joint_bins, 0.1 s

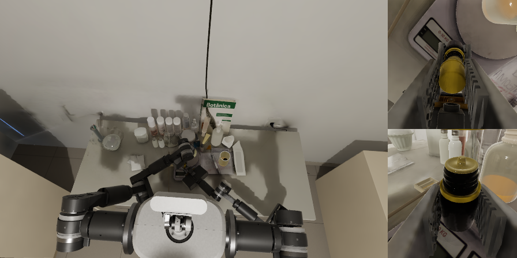R joints -84 75 35 -104 -13 23 27, 411 33 78, 67 69 -26, 72 -70 1, 25. L joints -114 -113 149 -94 -12 125 -118, 410 35 141, -1 1 -100, 76 -65 -1, 21. Camera -87 -42 1415, 50 2 -86, 7 -100 1

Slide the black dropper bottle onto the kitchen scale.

130 127 128 130 130 126 129 39 128 128 128 128 128 128 128 26
